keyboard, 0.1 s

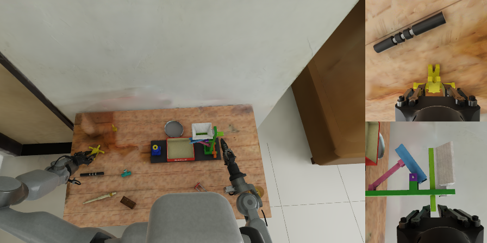R 194 1050 414, -29 1 96, -2 -100 1, 19. L -491 1239 417, 22 78 59, -94 1 34, 34. Camera 1272, 0 90 44, 100 0 0

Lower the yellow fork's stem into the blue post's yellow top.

L> f1 w1 x1
